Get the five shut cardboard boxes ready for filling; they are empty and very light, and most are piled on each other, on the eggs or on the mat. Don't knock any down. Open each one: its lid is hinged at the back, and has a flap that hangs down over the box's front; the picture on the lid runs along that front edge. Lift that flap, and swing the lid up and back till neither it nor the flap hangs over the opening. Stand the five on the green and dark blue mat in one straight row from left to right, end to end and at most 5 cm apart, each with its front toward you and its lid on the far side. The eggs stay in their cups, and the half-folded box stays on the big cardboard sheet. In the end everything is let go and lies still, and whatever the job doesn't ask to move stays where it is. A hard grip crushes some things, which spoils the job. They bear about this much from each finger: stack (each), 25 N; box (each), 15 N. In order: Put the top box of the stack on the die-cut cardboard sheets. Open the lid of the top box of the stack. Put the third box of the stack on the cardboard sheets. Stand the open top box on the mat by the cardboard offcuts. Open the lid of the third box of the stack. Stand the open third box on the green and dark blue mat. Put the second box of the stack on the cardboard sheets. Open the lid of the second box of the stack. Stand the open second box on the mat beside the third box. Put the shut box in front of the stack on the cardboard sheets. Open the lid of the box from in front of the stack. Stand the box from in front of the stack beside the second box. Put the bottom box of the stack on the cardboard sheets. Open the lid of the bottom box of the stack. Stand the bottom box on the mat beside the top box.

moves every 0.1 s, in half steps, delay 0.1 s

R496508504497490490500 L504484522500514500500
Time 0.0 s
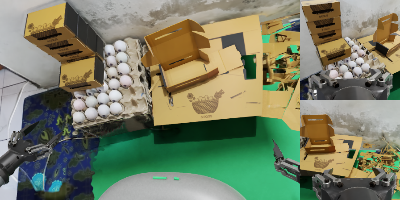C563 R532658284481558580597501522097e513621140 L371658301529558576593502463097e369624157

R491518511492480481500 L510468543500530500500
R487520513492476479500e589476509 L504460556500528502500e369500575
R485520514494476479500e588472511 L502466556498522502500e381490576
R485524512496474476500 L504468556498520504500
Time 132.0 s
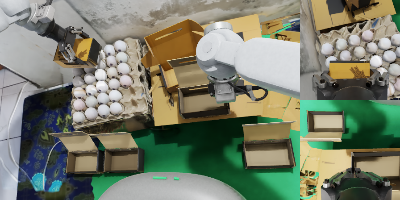C563 R498696318501600503400501498006e564585266 L384681370527596496486500401088e358555300

R475500430 L516484454
R471504433498500502500 L516486456
R468512437 L518488458498498498500
R466516441498500500500 L522488460
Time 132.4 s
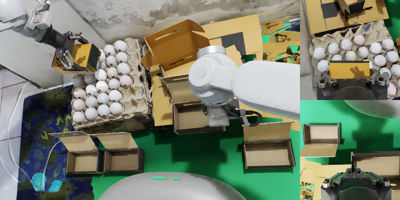C563 R492696305500600503400500499006e566585263 L387678362527596496486500401088e354547296

R458522444 L524488461
R453526450 L526490461500500500500
R451532455498500500500 L526492461
R452534459 L528492463e482486484
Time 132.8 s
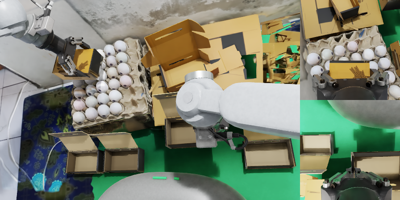C563 R485700294501600502400501500006e563590265 L391675355527596497488500401088e352542293

R450536465 L529494465500498500500e482488484
R450540467 L537492466
R451544473 L541492466
R451546475498500500500 L539494468
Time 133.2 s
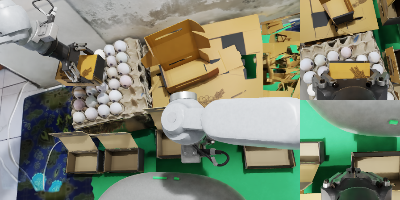C563 R475708288500600502400500500006e557597269 L396674348526597497489500401088e349539291

R452546479 L537494470500498498500
R454548482 L539494472
R454552486498500500500 L541496472
R455554488 L541496472
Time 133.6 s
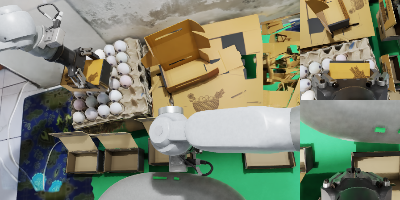C563 R465717283500600501400500500006e548605272 L402674342526596498490500400088e349536290

R459556492 L542496474502500498500
R461556492 L542498474e496502498
R478534496 L528498481
R486534497 L527500485500498498500
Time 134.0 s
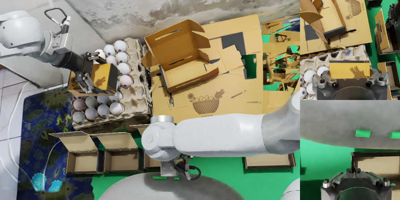C563 R457727281500600500400500500006e539613274 L409673337527596498491501400088e350535289

R486540501500502498500 L525502487
R487542495 L528500481
R492524501e489520491 L519500490
R498520500e497518488 L515500492
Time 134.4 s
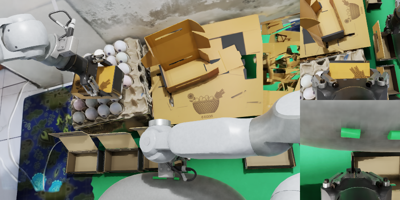C563 R455734281501600500400501501006e535617274 L413674335527596499492501400088e350535290

R498522502 L515500492
R498522502 L517500490
R500518502 L515500492
R500516500 L514500495
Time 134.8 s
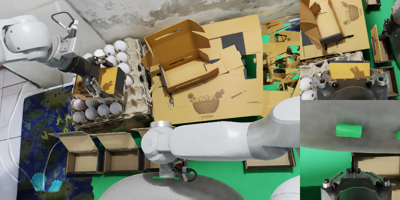C563 R455738281501600500400501501006e534620272 L415674334527596499492501400088e350535290

R500514500 L514500495
R500514498 L512500495
R500514498 L512500495
R500514498 L512500495
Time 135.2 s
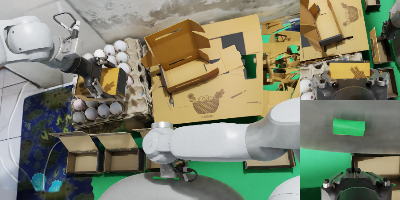C563 R455740281501600500400501501006e533621272 L417674333527596499492501400088e351535290

R500508500 L510500497
L506500499
L506500499
L506500499
L506500499
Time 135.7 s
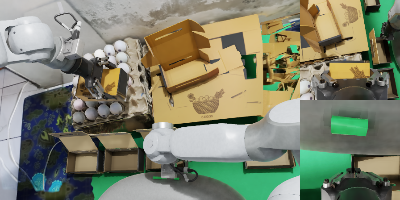C563 R455742281501600500400501501006e533621272 L417674332527596499492501400088e351535290

hold
hold
hold
hold
R500500500500500500514 L523506488500498500500
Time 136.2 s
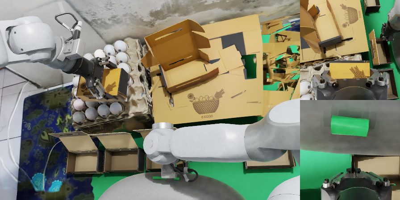C563 R455742281501600500400501501006e533621272 L418674332527596499492501400088e352536291

R500500500500500500512 L544514476
R500470500500500500509 L555514466498500500500
R500440500 L551512471
R496444504 L536506482500500500500
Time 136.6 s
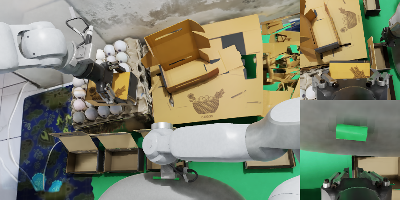C563 R455738281502600499400502501017e535620271 L426676328527596499494501400088e355537293

R516454500499514512500 L541506484500498500500
R538454496496526522500e597478448 L553508483
R559452504498532522540e614472430 L564506478500500498500
R556454500500532522540 L563506482
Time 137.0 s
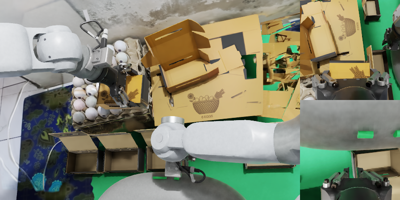C563 R459728281491600499401491512023e547615266 L436677325527596500495501400088e360539296

R554454501500532524540 L563506484500498500500
R558454500502532524540 L563506488
R563456506504532522538 L563504492e558498516
R563458504504532522524 L564504494502498500500e562496516
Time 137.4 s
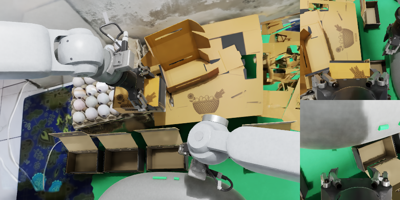C563 R468719281473596504409473532079e566607251 L449679322527596500496501400088e369541300

R563458510506532521510 L560504498
R565460510506532521500 L560506496500498500500
R565462512508532521500 L564508498
R568464513508532519500 L564508500502498500500
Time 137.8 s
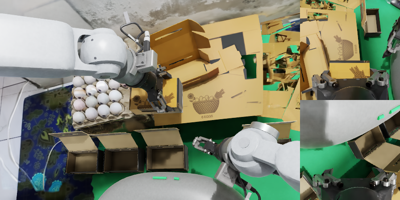C563 R479711282458590515425457549096e578597233 L462680320527596501498501400088e380543303

R568464515508530519500 L562510502
R566464520512530519500e522452419 L562512502500496500500
R566466520512532517500e517456428 L563516504
R564464522512532517500 L563518506
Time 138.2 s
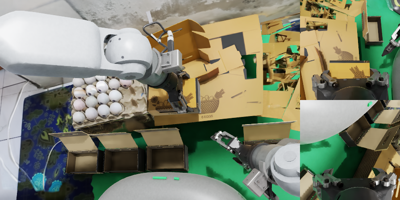C563 R491704285450581532445442560096e584587217 L476683319527596502500502400088e390548306

R565464528516530517500 L559524506502498498500
R565470526516530517500 L555528509
R565474526514532515500 L549538507502496500500
R563476526514530515500 L545544508
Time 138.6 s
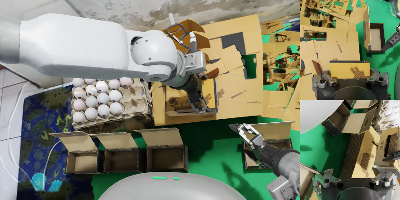C563 R502696291448568552468429562096e586580208 L487688320527596503501502400088e400555307

R555476525515526513500 L531548505
R548482521513524509500 L519542508500496500500
R536486517509520507500 L509536509
R521494508504510504500 L507520505
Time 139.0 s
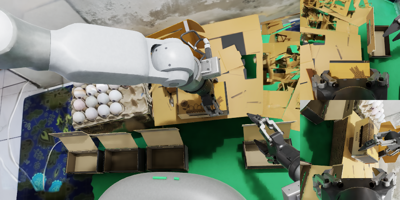C563 R511691297453557568487420559096e586577205 L493697320527596503503502400088e406563307

R519494508504508502500 L504516504
R519492512506510503500 L503518506
R519494510506510503500 L500520502
R515496507504508502500 L500516504
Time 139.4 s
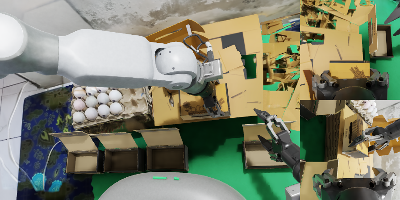C563 R515689299456553573493417556096e586577205 L494701320527596503503502400088e406569307

R513496505502506502500 L500512504
R511496507502506502500 L500510502
R511496507502506502500 L502510502
R511496505504506502500 L502512502
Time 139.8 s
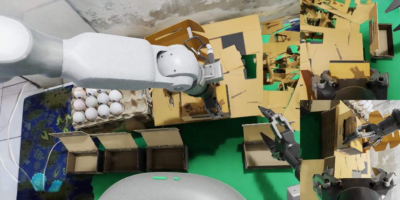C563 R517687301459550576497416554096e586577205 L494704320527596503504502400088e406571307

R511496505 L500510502
R506500501 L500504502
L500500504
hold
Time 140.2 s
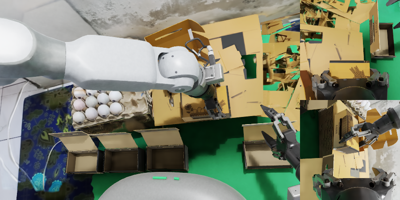C563 R518687301460549578499415553096e586577205 L494706320527596503504502400088e406573307

hold
hold
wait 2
R489504495 L500500500500500500514
R477508490 L500500500500500500509
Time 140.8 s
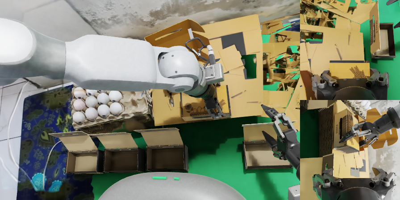C563 R518687301461549578498415553096e586577205 L494706321527596504503503400089e406573307

R466510483 L500470500500500500507
R466510483 L498440500
R477508488 L502444504
R473510489 L478462502
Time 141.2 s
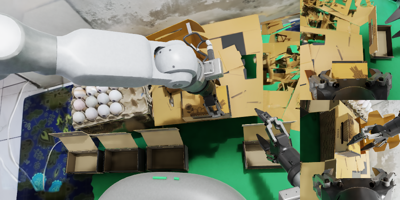C563 R514688299461549578499415552096e586580206 L494698321527596504504503400096e404568307

R469512487 L452468501
R461512488 L438466506
R463512490 L438470500
R461512492 L438472500e457450494
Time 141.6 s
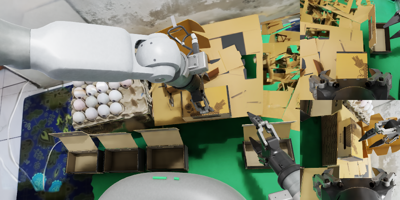C563 R509690298461549578498415552096e585583208 L485691322527596504504503400096e396561308

R461514494 L438472500e461446492
R462512498 L436474500
R462512498 L434476501
R462514500 L436476500
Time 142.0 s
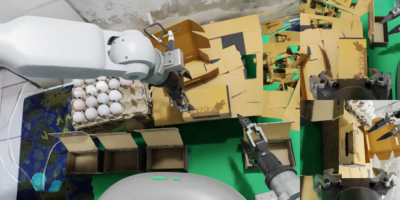C563 R502693298461549578498415552096e584588211 L473686323527596504504503400096e386552306

R462514502 L436476500e462452484
R464514506 L436476498e468450481
R467514509 L434478501
R469514511e488536505 L432480503
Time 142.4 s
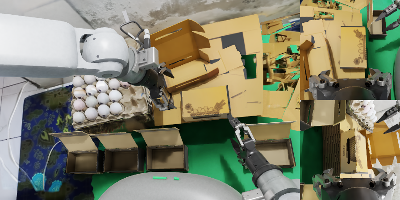C563 R495695299461549578498415553096e583594214 L460680324527596504503503400096e378543303

R469512515e488536503 L434478501
R472508521 L434478501e467456475
R470508523 L436478500e473456474
R472510521 L434480501
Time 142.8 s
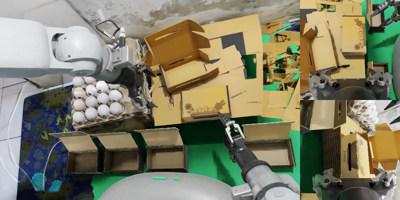C563 R490698302460549578499415553096e581600215 L446676324527596504503503400096e369536298

R474510523 L434480501
R476508524 L434478501
R476508524 L434478503
R478508524 L442480502
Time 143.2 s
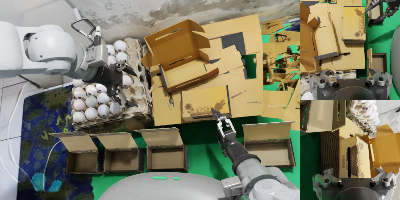C563 R485700306460549578498415553096e578605219 L433671325527596504503503400096e360531293

R480508520 L452482501
R486506517e490522499 L462486500
R491502509e493516493 L478492498
R493500509 L482494498
